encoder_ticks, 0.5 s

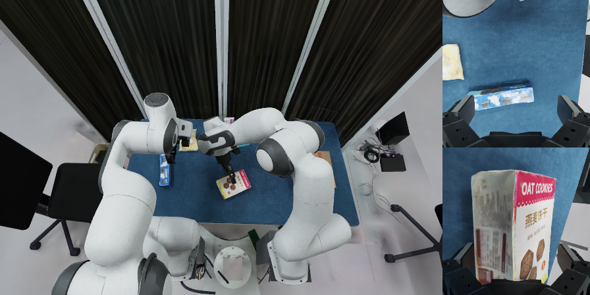R joints 18 34 19 -115 -2 103 58, 304 11 54, -64 -31 -70, -63 -31 71, 85. L joints 0 -41 0 -154 1 111 46, 324 247 316, -3 1 -100, -100 3 3, 85. Camera -102 39 1173, 47 2 -88, 2 -100 -1
2254,2434,2266,736,2025,3222,2711,85,2045,1586,2044,299,2056,3316,2568,85

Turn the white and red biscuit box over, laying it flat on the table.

2266,2479,2256,842,2014,3161,2715,85,2045,1586,2044,299,2056,3316,2568,85
